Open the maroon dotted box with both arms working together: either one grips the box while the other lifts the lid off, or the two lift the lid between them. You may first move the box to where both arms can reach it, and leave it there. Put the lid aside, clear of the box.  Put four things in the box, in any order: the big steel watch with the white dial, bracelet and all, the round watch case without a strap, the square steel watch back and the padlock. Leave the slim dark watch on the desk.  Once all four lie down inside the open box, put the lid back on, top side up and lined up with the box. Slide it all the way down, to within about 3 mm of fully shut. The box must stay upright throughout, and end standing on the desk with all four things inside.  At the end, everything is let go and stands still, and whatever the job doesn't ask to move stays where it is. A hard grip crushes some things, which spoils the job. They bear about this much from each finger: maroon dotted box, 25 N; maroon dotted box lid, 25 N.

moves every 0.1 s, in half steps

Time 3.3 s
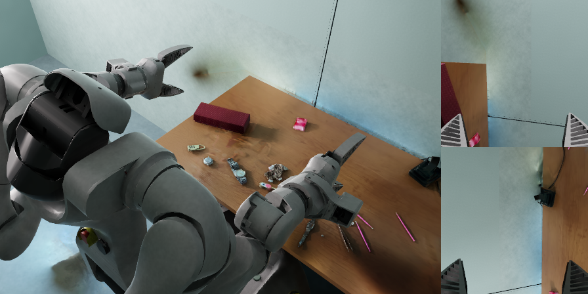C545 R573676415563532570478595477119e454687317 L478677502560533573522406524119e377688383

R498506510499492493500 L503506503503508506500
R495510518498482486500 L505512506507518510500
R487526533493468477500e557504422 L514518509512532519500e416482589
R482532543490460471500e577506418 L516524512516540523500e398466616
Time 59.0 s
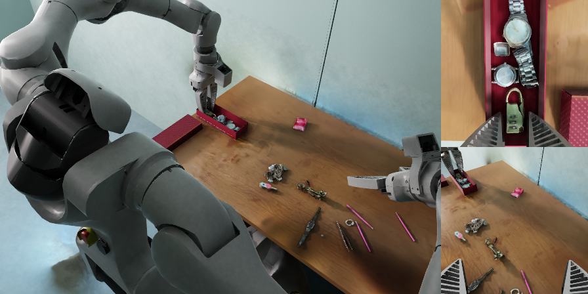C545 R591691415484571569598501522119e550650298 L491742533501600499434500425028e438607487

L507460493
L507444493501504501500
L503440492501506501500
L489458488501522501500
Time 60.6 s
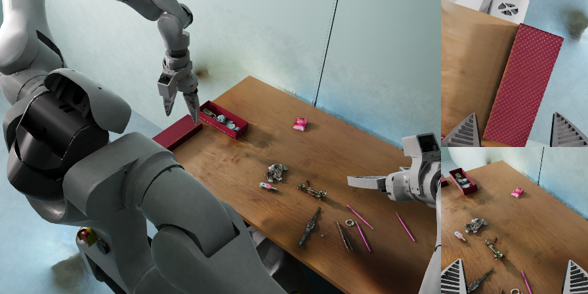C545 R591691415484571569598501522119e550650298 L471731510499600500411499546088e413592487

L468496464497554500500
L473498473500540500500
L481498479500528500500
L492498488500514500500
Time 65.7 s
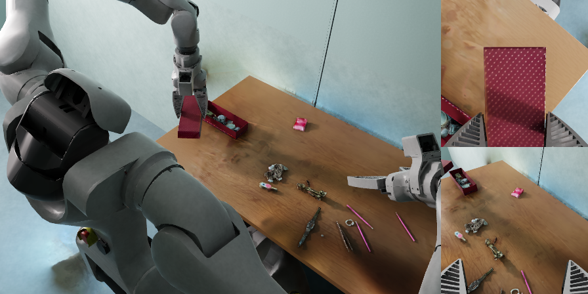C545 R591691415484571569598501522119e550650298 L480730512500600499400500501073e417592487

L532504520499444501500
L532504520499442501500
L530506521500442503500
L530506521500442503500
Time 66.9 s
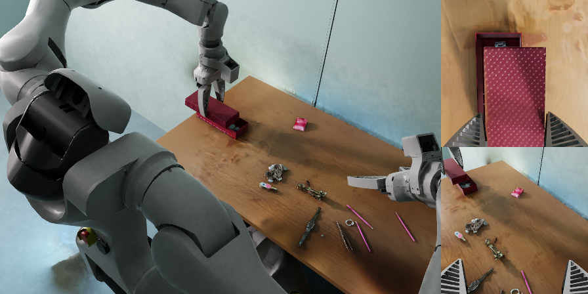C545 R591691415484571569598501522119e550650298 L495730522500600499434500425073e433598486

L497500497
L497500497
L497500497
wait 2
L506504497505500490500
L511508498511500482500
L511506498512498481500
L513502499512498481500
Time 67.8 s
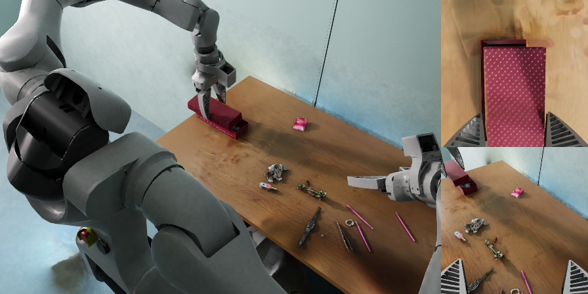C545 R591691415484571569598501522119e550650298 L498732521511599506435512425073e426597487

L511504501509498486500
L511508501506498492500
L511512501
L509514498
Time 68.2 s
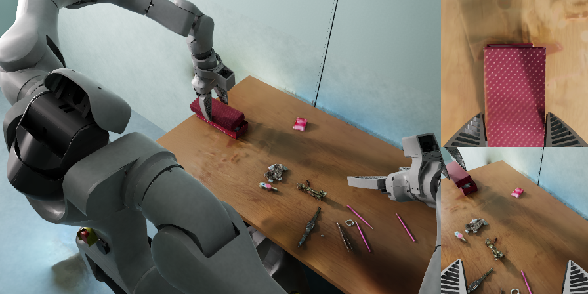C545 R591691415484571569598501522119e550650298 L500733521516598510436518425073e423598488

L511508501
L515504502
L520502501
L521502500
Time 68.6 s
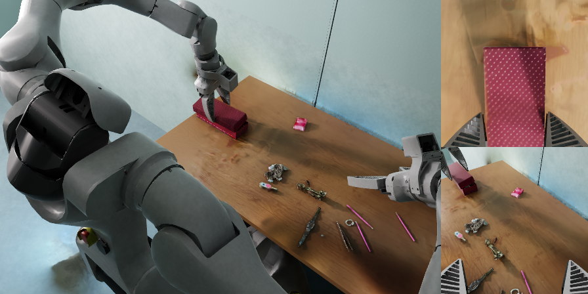C545 R591691415484571569598501522119e550650298 L502734522516598510436519425073e425599488

L518502500499502501500
L516502499497502503500
L516502499493502504500
L511502498491502505500
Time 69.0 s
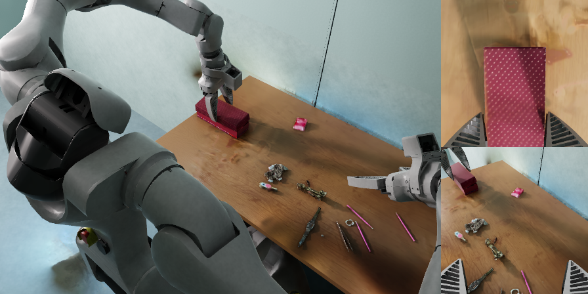C545 R591691415484571569598501522119e550650298 L504735523513599507436514424073e430600487

L510504499491502505500
L511504498490502507500
L511506498491502508500
L511506498493504507500
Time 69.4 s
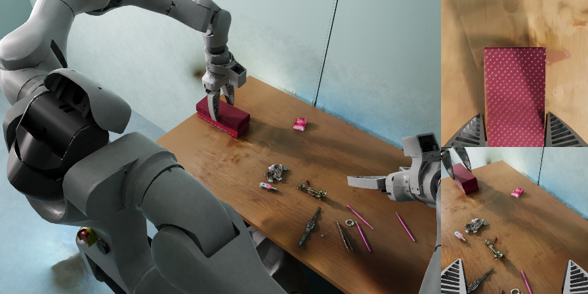C545 R591691415484571569598501522119e550650298 L505735523508600501435505424073e437602486

L511506498493504507500
L510508499493502507500
L509510498497502505500
L507512496501502504500
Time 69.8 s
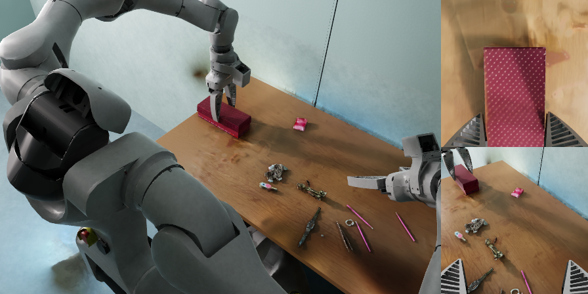C545 R591691415484571569598501522119e550650298 L506737522503600497435500424073e443605484

L507514496
L503516497504502504500
L503516500
L501514501
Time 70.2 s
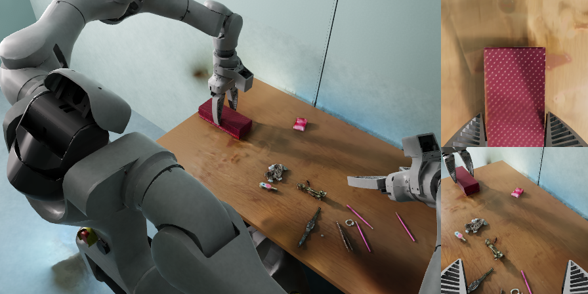C545 R591691415484571569598501522119e550650298 L507739522501600498434499425073e446607483

L500514503
L500512503
L500508503
L501506501
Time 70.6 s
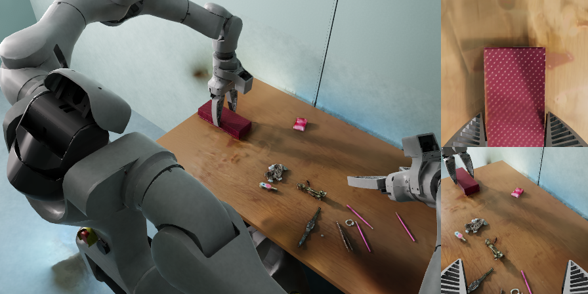C545 R591691415484571569598501522119e550650298 L506741522501600498435499424073e446608483

L503504503
L503502503
hold
hold
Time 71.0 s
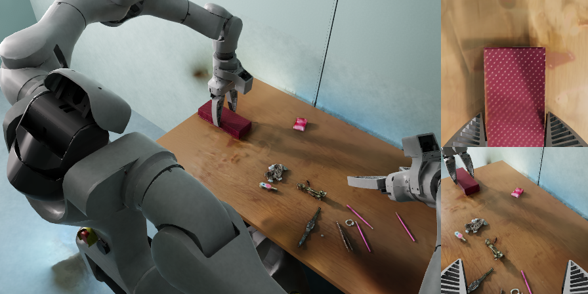C545 R591691415484571569598501522119e550650298 L506741522501600498434499425073e446608483

hold
hold
hold
L500500500501500501517
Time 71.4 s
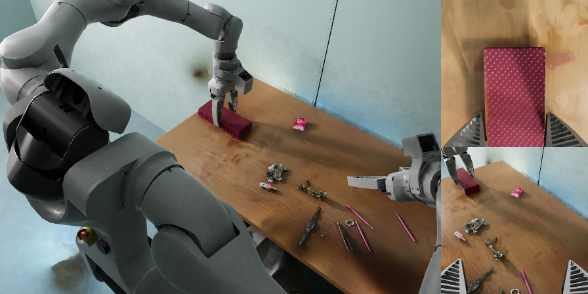C545 R591691415484571569598501522119e550650298 L507741522501600499434499425076e446608483

L500500500501500501517
L499500501501500501511
L497500503
hold
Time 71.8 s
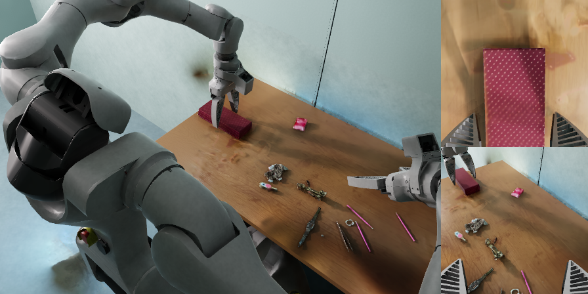C545 R591691415484571569598501522119e550650298 L507741522500600499434499425088e447608483

hold
hold
L500478500
L500456500
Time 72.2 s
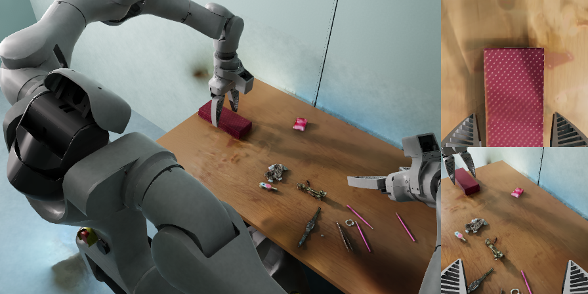C545 R591691415484571569598501522119e550650298 L506739522500600499434499425088e446606483

L494440505
L487436512
L470428527
L458424537
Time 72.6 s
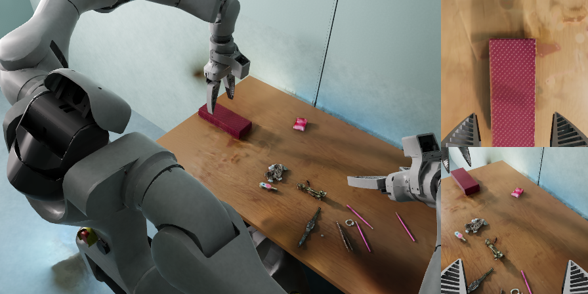C545 R591691415484571569598501522119e550650298 L502726525499600499434499425088e441599484

L466436534
L476450524
L488474511
L499490501e502490496
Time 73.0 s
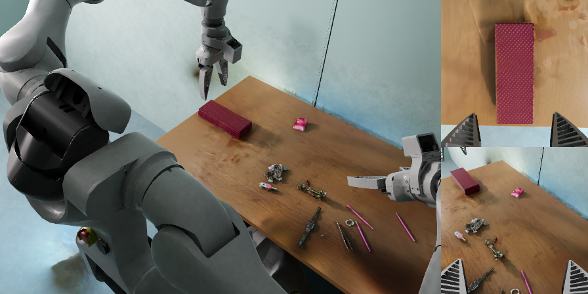C545 R591691415484571569598501522119e550650298 L497719530500600500434499425088e436594484

L502498496e504494496
L509494498
L507496496
L506498497
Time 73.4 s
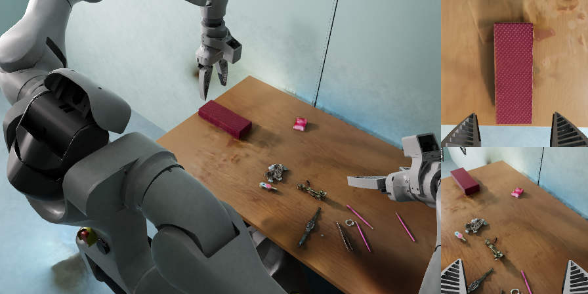C545 R591691415484571569598501522119e550650298 L497718530500600499434500425088e436593484

hold
hold
hold
hold
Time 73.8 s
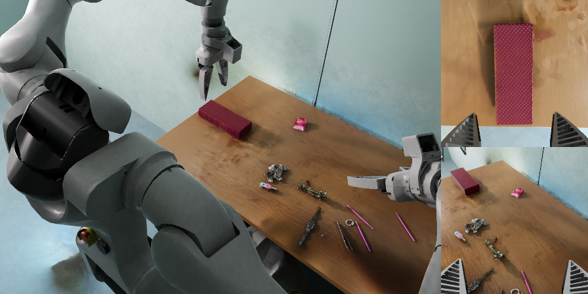C545 R591691415484571569598501522119e550650298 L497718530500600499434500425088e436593484

hold
hold
hold
hold
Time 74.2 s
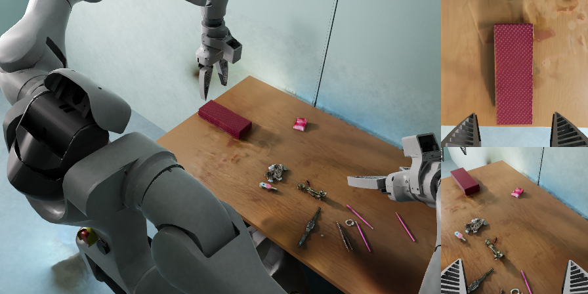C545 R591691415484571569598501522119e550650298 L497718530500600499434500425088e436593484

hold
hold
hold
hold
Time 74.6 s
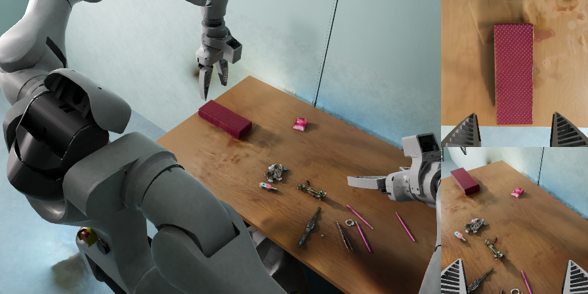C545 R591691415484571569598501522119e550650298 L497718530500600499434500425088e436593484

done
